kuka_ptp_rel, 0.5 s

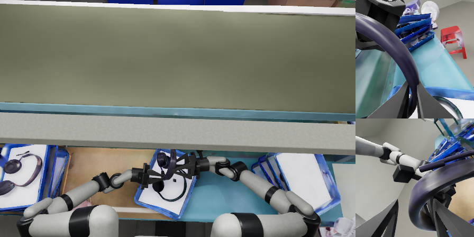R joints -35 65 -67 -111 75 1 -65, 306 -19 300, -15 98 10, 74 18 -65, 44. L joints -17 67 -57 -112 15 -41 -34, 281 22 225, -4 -99 -16, -95 9 -30, 9. Camera 61 -23 1298, 42 -1 -91, 2 -100 1

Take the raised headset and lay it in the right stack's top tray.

R: PTP_REL {A1 0.03, A2 -0.30, A3 0.00, A4 -0.01, A5 -0.03, A6 0.07, A7 0.31}
R: GRIP(42.2)
L: GRIP(0.0)
